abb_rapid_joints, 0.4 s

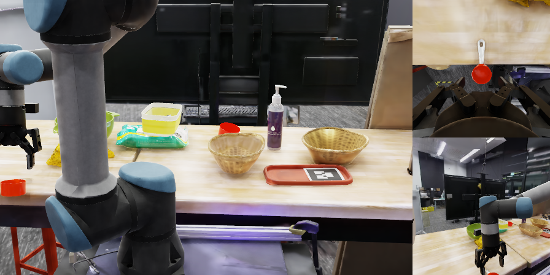R joints -150 -93 121 -108 -82 39, 249 335 80, -21 4 -98, -18 -98 0, 85. Camera -909 17 563, 93 -14 -35, -15 -99 0
MoveAbsJ [-150.2,-93.0,120.8,-108.4,-82.2,39.4], vmax, fine, tool0;
g_MoveTo 84.8;

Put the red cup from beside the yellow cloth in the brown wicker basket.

MoveAbsJ [-149.7,-89.5,125.8,-117.2,-82.1,38.7], vmax, fine, tool0;
g_MoveTo 85.0;
